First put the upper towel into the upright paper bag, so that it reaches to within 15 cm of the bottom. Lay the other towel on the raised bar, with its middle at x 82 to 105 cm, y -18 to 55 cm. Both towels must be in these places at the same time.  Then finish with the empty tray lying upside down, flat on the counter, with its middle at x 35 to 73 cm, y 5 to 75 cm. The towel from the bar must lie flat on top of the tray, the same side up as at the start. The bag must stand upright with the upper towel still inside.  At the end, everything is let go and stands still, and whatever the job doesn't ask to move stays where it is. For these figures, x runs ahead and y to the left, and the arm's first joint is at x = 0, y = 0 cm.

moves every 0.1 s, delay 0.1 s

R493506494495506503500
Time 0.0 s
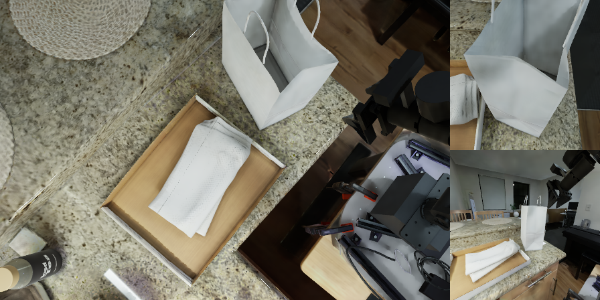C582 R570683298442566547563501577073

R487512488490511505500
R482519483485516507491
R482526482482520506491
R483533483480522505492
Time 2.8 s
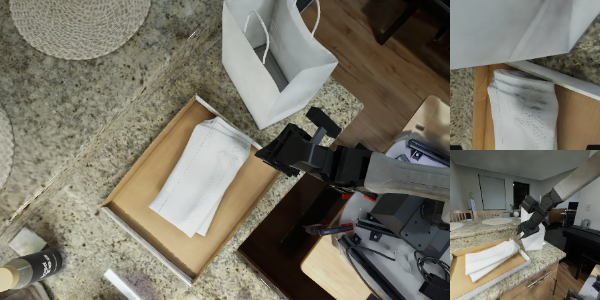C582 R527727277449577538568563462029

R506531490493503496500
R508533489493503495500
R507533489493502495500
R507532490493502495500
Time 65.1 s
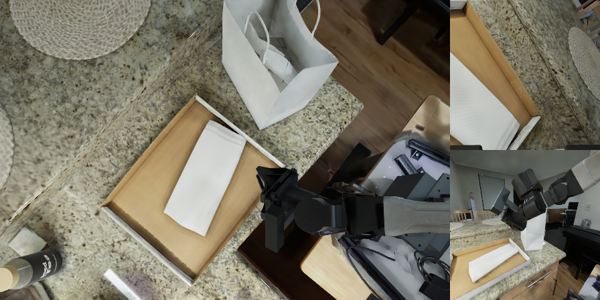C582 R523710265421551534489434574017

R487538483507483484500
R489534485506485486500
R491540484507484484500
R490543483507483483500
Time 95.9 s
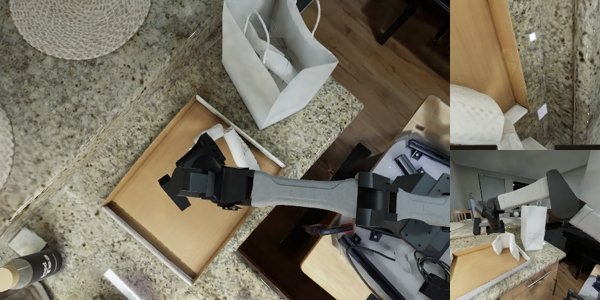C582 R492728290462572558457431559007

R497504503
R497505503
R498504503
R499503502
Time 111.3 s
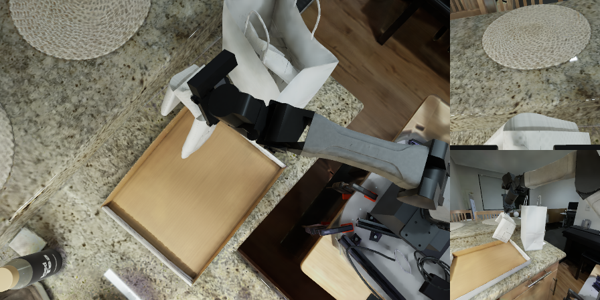C582 R489695303432552551568519571007

R511474449484495505493
R511476453485495504493
R510476451485496503493
R513477450485497502493
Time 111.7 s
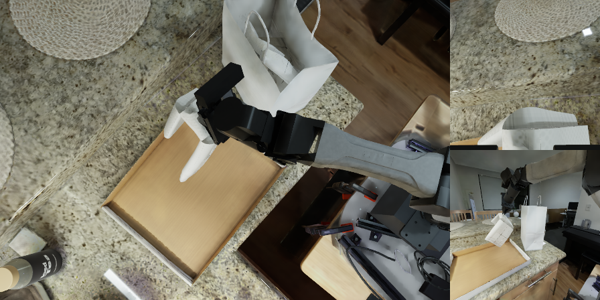C582 R493697291433562540567528569007

R511475455486498503493
R511472453486498503493
R514473451486499502493
R511472456488500503493
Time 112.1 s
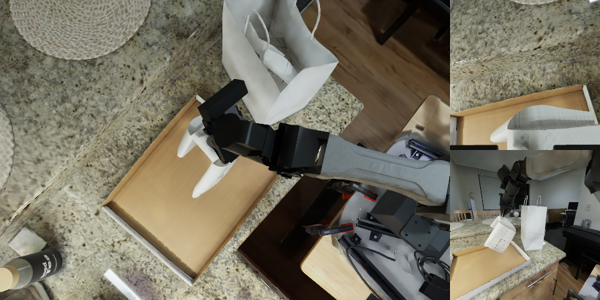C582 R498699280438571532569531565007

R510469454488500503493
R512470453486500501493
R509468458488501503493
R505464457488501505493
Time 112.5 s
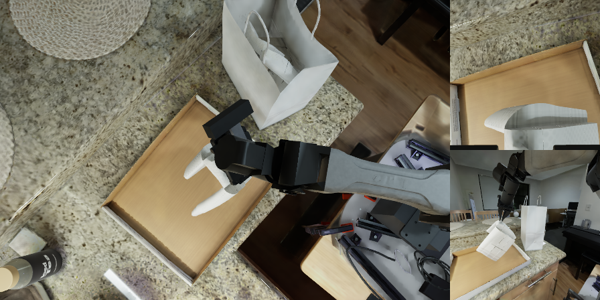C582 R504701268446581523573532560007

R508466454487501504493
R507466457487501504493
R507467456487501504493
R508467454486502504493
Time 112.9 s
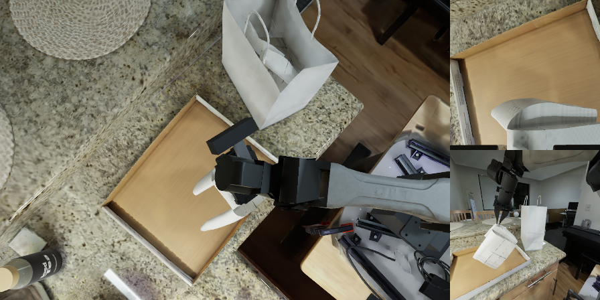C582 R508702256453587514577533554007

R506469461488501504493
R508470459488502503493
R510472457488502502493
R512476456489503501493
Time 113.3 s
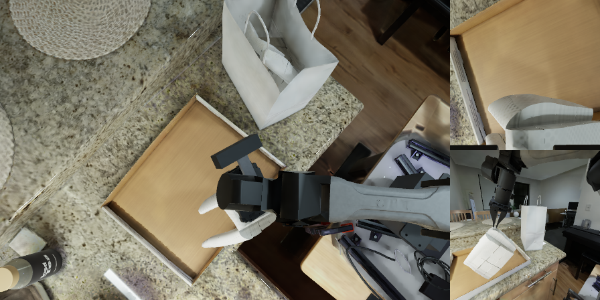C582 R513703244461592505582532547007

R512479456489503501493
R514483460490504500493
R517487464491505498493
R517493469493504498493
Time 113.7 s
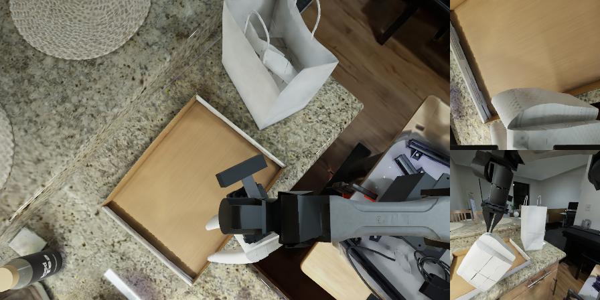C582 R517704233466594499585531542007

R514497473493504499493
R510492481495502501493
R504491486496502504493
R501491488496501506493
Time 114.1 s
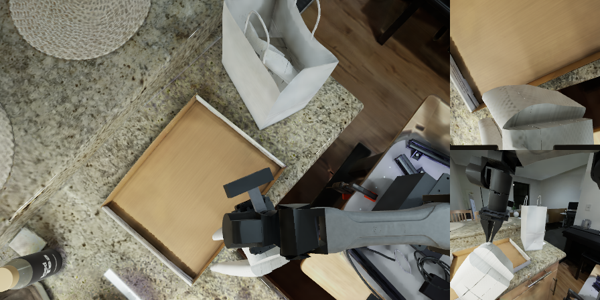C582 R520709229472596498589527538007

R503494488497500505493
R503491489497500504493
R501488490497499505493
R498486492497499506493
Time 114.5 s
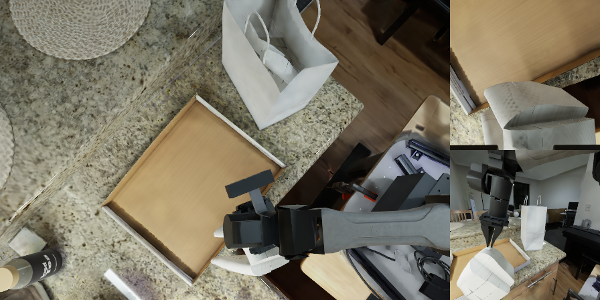C582 R521713228473596497590526536007

R498488493498499506493
R498489494498499505493
R498491495498500505493
R498491495498500505493
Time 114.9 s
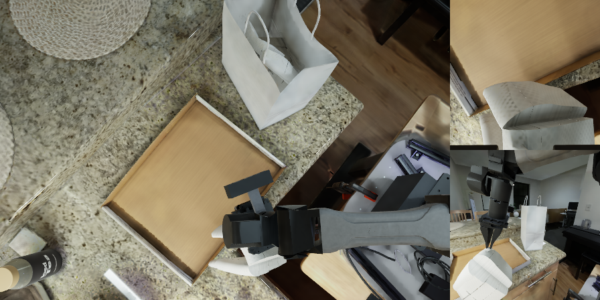C582 R520714228472596497589528536007

R499490495498499504493
R499487494498499504493
R499485494498499505493
R499485494498499505493
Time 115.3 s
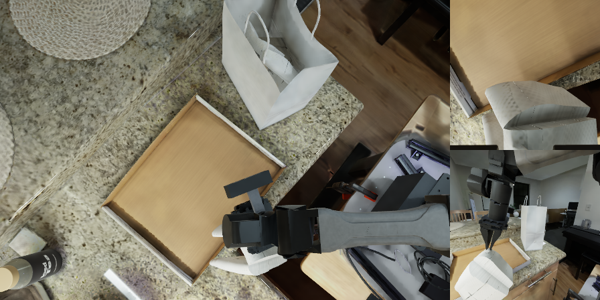C582 R520715228472596497589528536007

R499486494498499505493
R499486494498499504493
R500486495498499504493
R500486496498499504493
R500490497499500503493
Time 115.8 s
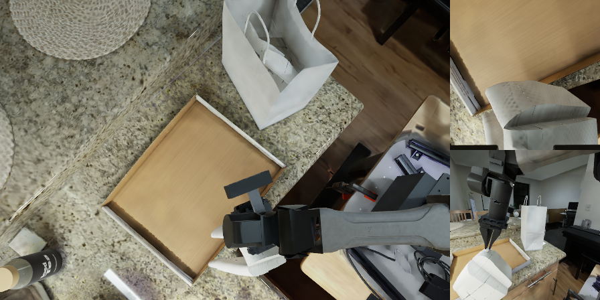C582 R519713227469595495588531535007

R500496498
R501502499
R501504499
R500503499
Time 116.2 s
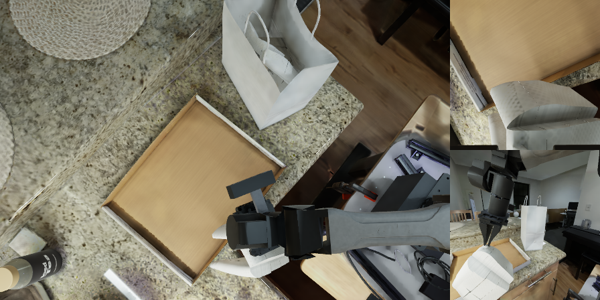C582 R520711227467594495588532535007

R499502499
R499502500
R499502500
R499502501
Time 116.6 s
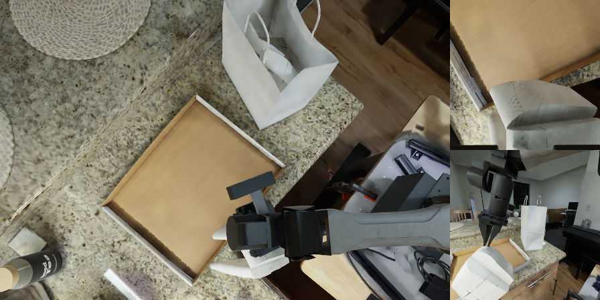C582 R520711226467594495588532535007

R499502501
R499502501
R499502501
R499502501
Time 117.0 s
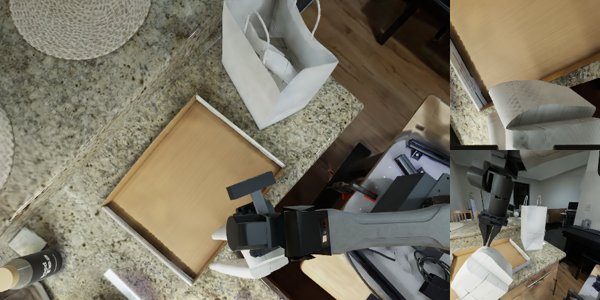C582 R520711226467594495588532535007

R499502501
R493507506
R486511511
R478514517
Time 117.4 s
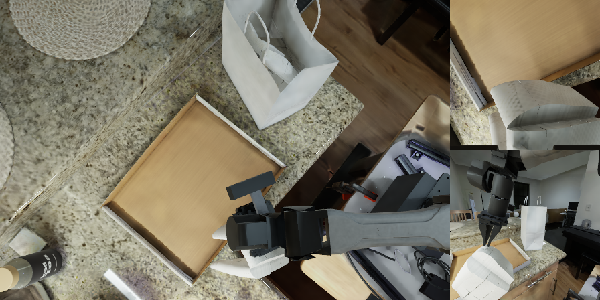C582 R519711226468594495588532535007

R472513523501501500493
R469509527
R471508528500501502493
R472510526500500503493
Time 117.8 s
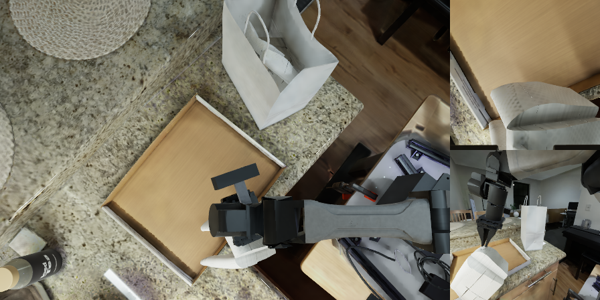C582 R509716233467594496589532533007

R473513525500500503493
R472515525501500504493
R471515525501500505493
R471516525501500506493
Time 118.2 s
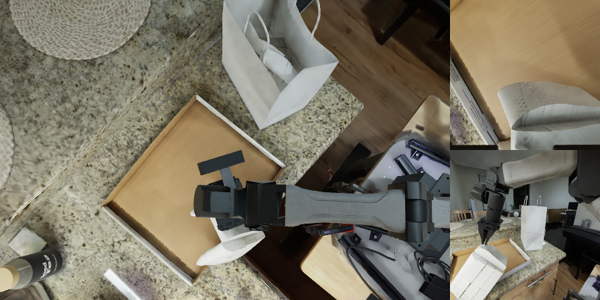C582 R501722240464593498588535532007

R472517525501500506493
R474520524501500506493
R476522523501500505493
R478523522501500505493
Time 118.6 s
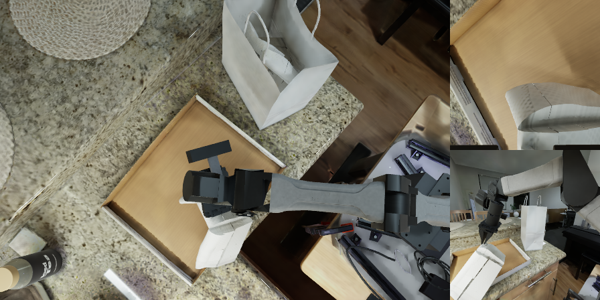C582 R492728246457590499586541531007

R479523521501500505493
R481523519500500505493
R484523518500500504493
R490517514
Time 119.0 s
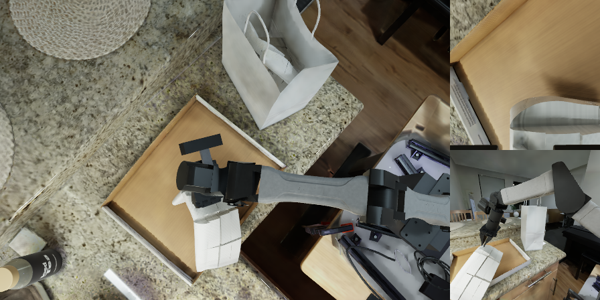C582 R486734251452588500584546530007

R493517512501500501493
R492515511501500502493
R492516511
R497516510500500500493
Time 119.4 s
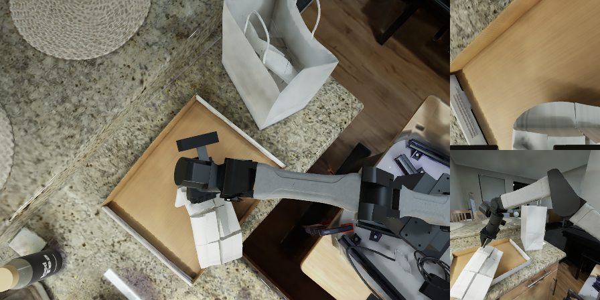C582 R483737252449586501582549529007

R498517511
R498516510500500500493
R497517510
R499519510500500500493
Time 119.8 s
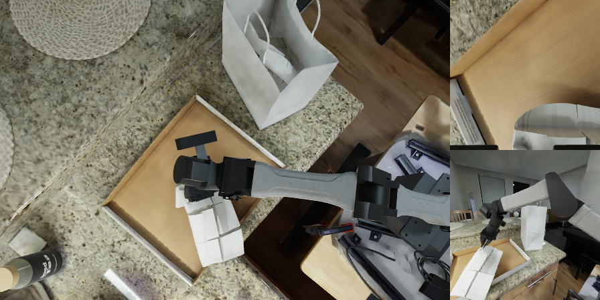C582 R481739254447585501581551529007

R500521510
R502520509
R505521508500500497493
R505519507
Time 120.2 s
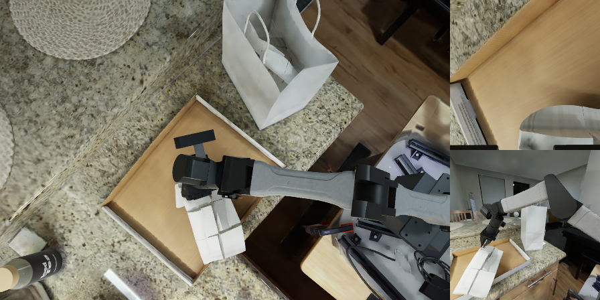C582 R480740254445584501580552529007

R505516507500500497493
R507515506500500496493
R506514507500500497493
R506514506500499497493
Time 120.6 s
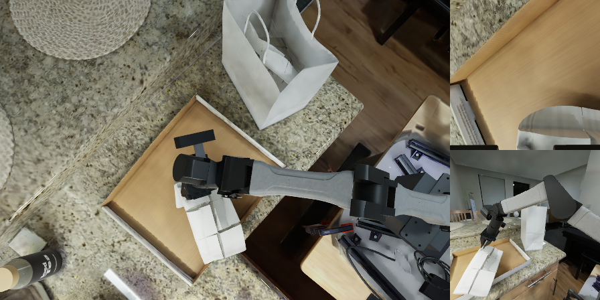C582 R480741255445584502580552529007

R505513504500499497493
R503509501
R501503498
R500499498
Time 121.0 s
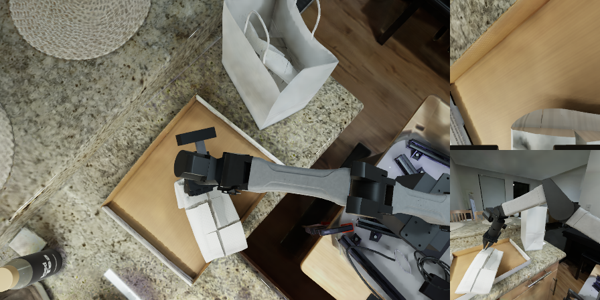C582 R481744257447585502582550529007

R500498498
R500498498
R500498498
R500498498
R500498498
R500498499
R500498499
R500498500
R500498499
R500497500
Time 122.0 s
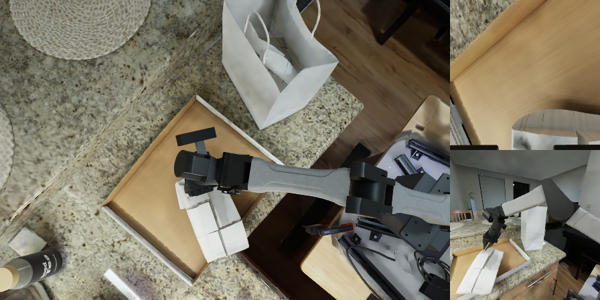C582 R481745257448585501582550529007

R499497500
R499497500
R499497500
R498503501
R498509501
R498509501500501500514
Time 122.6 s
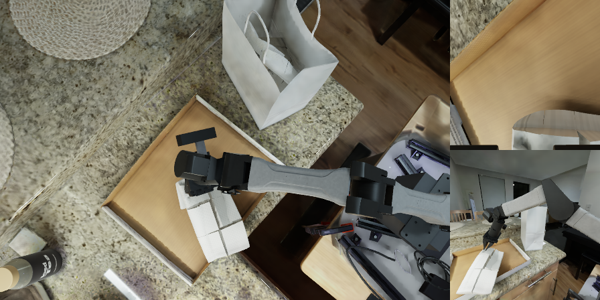C582 R481745257448585501582550529007

R499509501
R499507501500500500509
R499506501500500500494
R504496500504497500506
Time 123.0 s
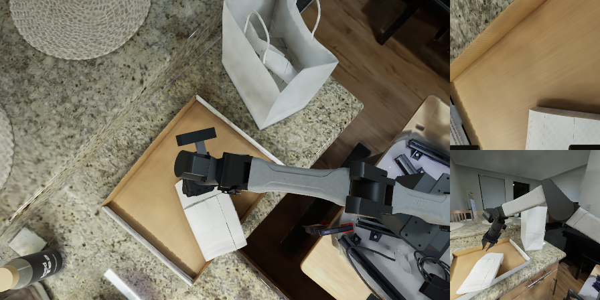C582 R481745257447585501581550529015

R510485499508493500509
R516472499514489501508
R515451500518486505505
R511443498521483508507
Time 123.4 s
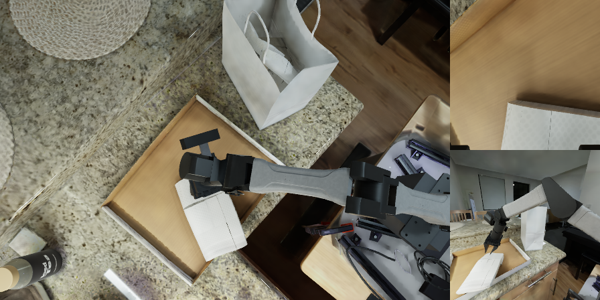C582 R488748256453588501582543537026

R509447496523481510500
R512464495524481507505
R517480495525481503500
R518487496525482502505
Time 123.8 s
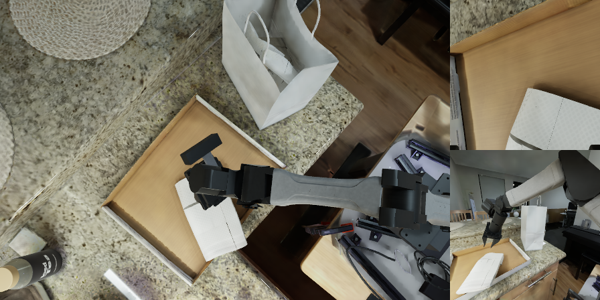C582 R492735252445583508568539563032

R518486497525482503500
R517481497525482504505
R515476497525482505500
R515475497525482505500
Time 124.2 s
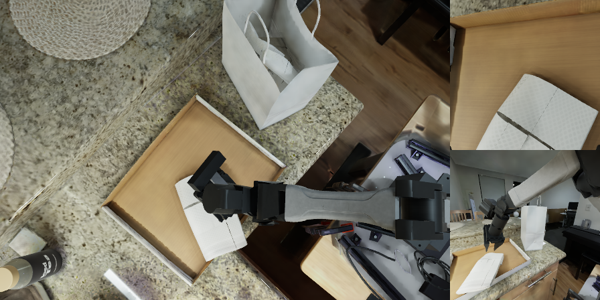C582 R499736249443581513555526580036

R515477497525482505500
R516479497525482504505
R516481497525482504505
R516481497525482504505
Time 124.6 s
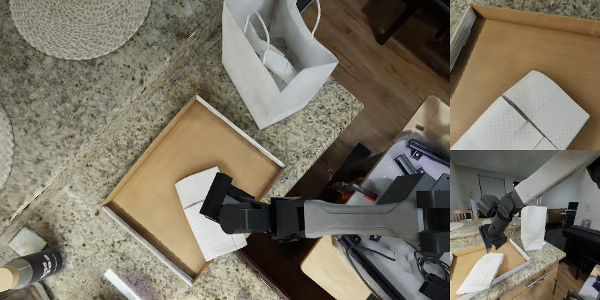C582 R504733246437576517536509593040

R517480497525482504500
R517480496525483504505
R516480496525483504500
R515481496525483504500
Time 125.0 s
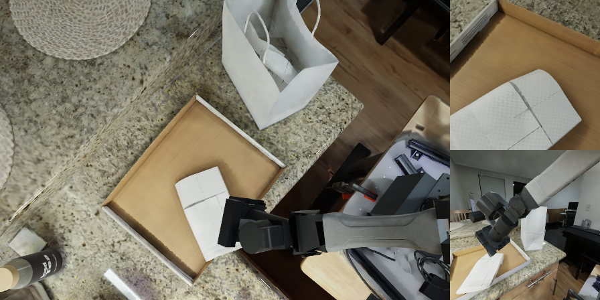C582 R511731242431569519514487598045

R515483497525483504500
R515485497525483504500
R514488496524483504500
R513492496524483503506
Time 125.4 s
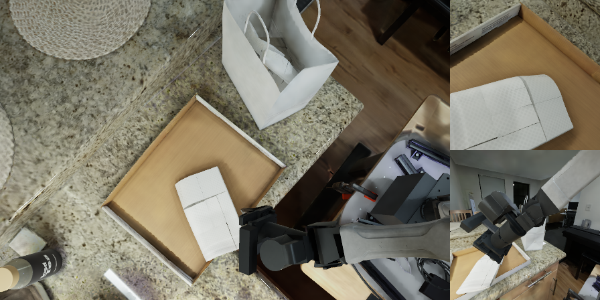C582 R517730238425563518495466594045

R512494495524483503506
R511498495525483503505
R510499495525483503500
R510501495525483503500
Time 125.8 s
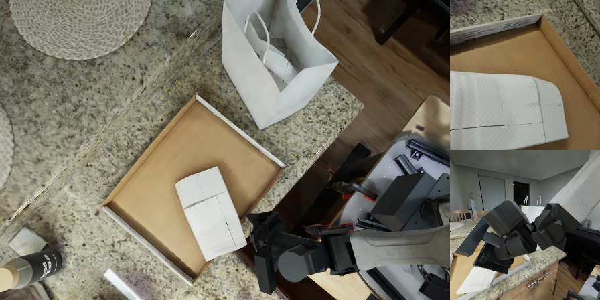C582 R521733235420557515478447582051

R509503495524483503500
R509505495525483502505
R510509494525483501505
R511514494525483500500
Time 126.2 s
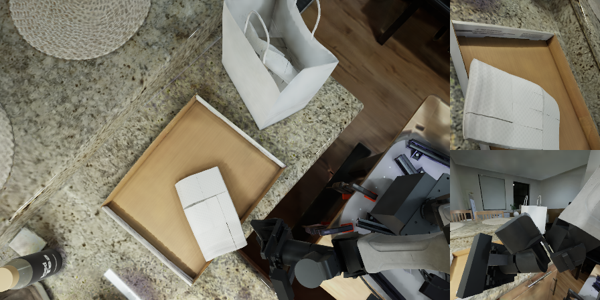C582 R523734231414550510467430564055

R512519494526484499500
R512521494526483499500
R511520493526483499500
R508520494525483499505
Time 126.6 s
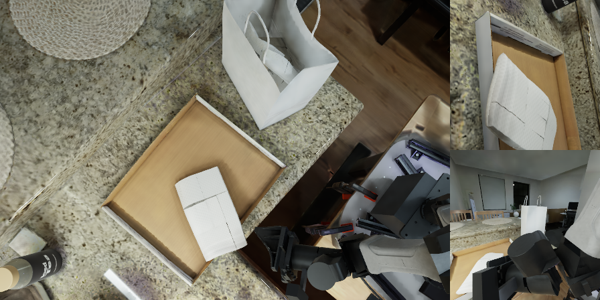C582 R527740228412546505459418540055

R506520494525482499505
R503519495523482500500
R501518495521483499500
R500516495518485499500
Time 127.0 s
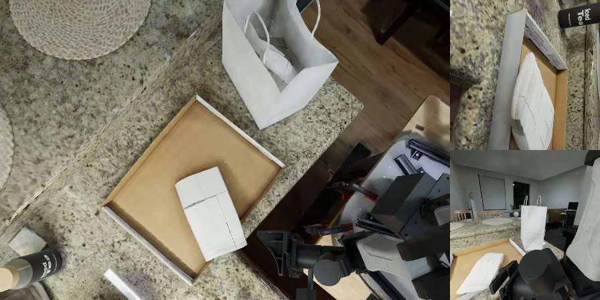C582 R529745228411545502456412517060

R499510496512490499500
R499508497510491500500
R498508498509492501500
R498511498510492500500
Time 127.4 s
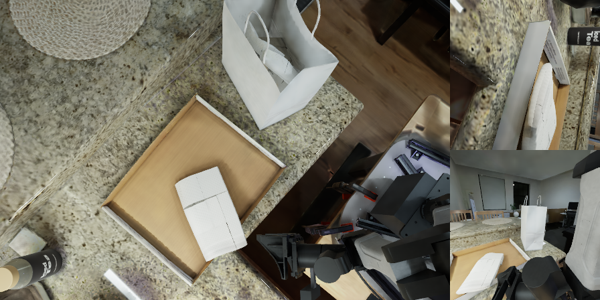C582 R529748226410544496456410500060

R499513500511492499500
R498510501510493500500
R498506502507495501500
R498504502504497500500
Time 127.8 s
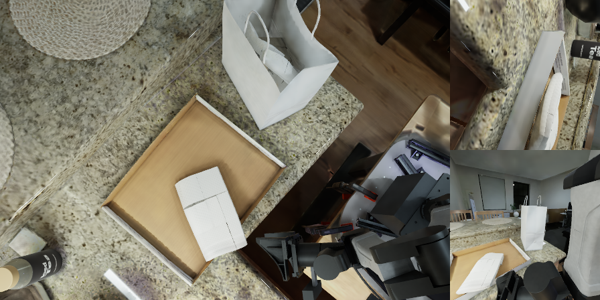C582 R529751225411545493455411489060

R498503503
R498502503
R498502503
R499502503
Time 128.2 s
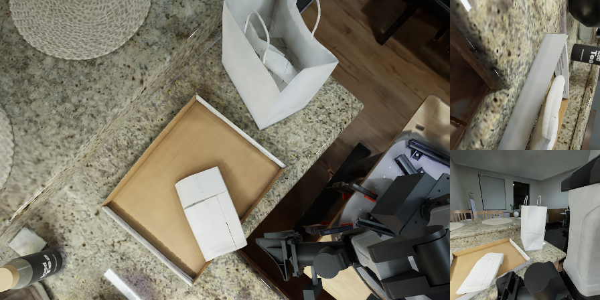C582 R529751225411546492456411487060

R499502502
R499501501
hold
R498499500
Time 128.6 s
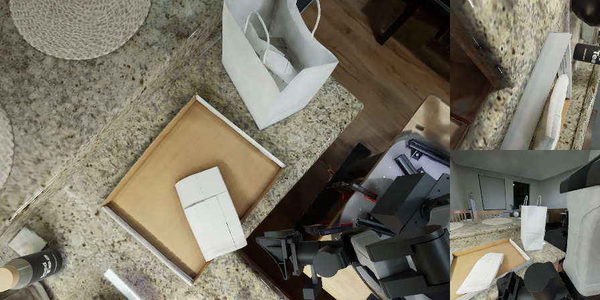C582 R529752226412546493455412486060

R498499500
R498499500
R498498500
R498498499
R498498499
R487497500499500506496
R476495501497500510500
R480498501498500507500
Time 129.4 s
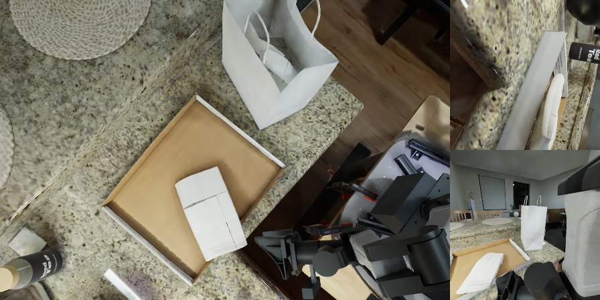C582 R525751226409540493461409488053

R481499500498499506496
R481498498498499507500
R480499498498499507500
R484500499499499505500
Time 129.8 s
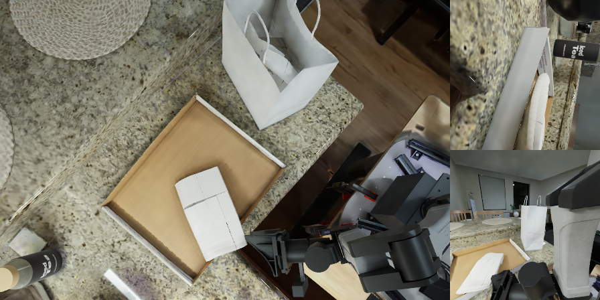C582 R520751226406534492467406490047

R486501498499499504500
R487500498499499504500
R489500498499499503500
R490500498499499503500
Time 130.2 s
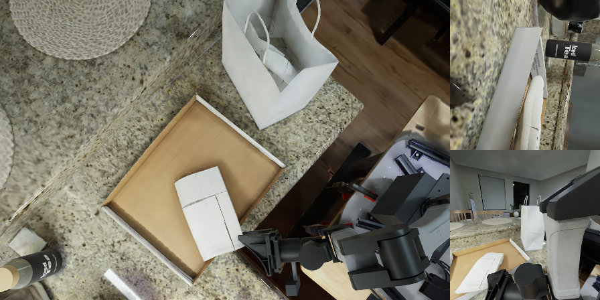C582 R516751226405529491472405491048

R490500498499499503500
R489501498499500503500
R492501498
R495500498499500502486
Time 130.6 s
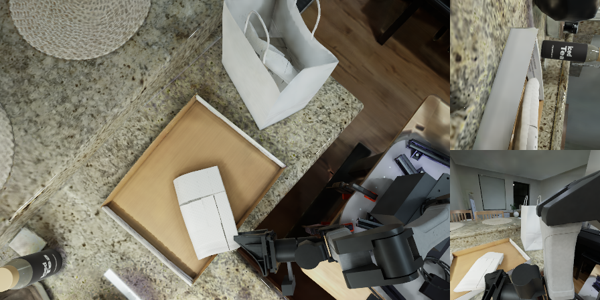C582 R512752226404526490475404492048

R497499499500500501486
R498500499500500501494
R498500499500500500506
R498500500
